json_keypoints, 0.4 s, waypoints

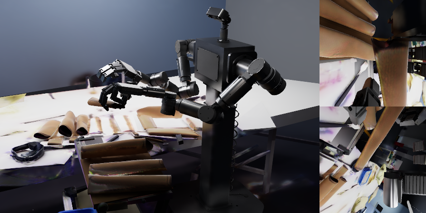R 578 -85 307, 67 13 -73, -74 4 -68, 122, tips -60 -29 152, -101 -166 147, -77 -188 143, -6 -90 64. L 614 59 248, 33 -18 -93, 88 41 23, 55, tips -57 78 132, -71 149 129, -39 154 127, -11 105 32. Camera 946 1615 822, -32 -88 -34, -94 34 0
{"right": {"points": [496.6, -100.7, 394.5, 629.6, -87.4, 355.2, 525.5, -82.3, 259.4], "thumb": [-59.7, -29.3, 151.6], "index": [-100.6, -166.5, 146.5], "middle": [-77.3, -188.3, 142.5], "ring": [-5.8, -90.4, 64.3]}, "left": {"points": [574.9, 80.8, 358.9, 646.9, 74.1, 256.1, 581.1, 43.6, 239.0], "thumb": [-57.0, 78.0, 131.9], "index": [-70.7, 148.9, 128.5], "middle": [-38.9, 153.5, 127.2], "ring": [-11.2, 105.1, 32.4]}}

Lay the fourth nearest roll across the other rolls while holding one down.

{"right": {"points": [496.5, -100.6, 394.4, 630.4, -87.4, 356.2, 524.7, -82.2, 258.6], "thumb": [-59.6, -29.7, 151.5], "index": [-100.6, -166.4, 146.6], "middle": [-77.2, -188.2, 142.5], "ring": [-5.8, -90.3, 63.9]}, "left": {"points": [638.1, 144.8, 317.4, 670.8, 113.7, 205.7, 652.1, 106.6, 204.0], "thumb": [-57.4, 77.4, 132.7], "index": [-70.4, 148.3, 128.4], "middle": [-38.6, 152.9, 127.1]}}
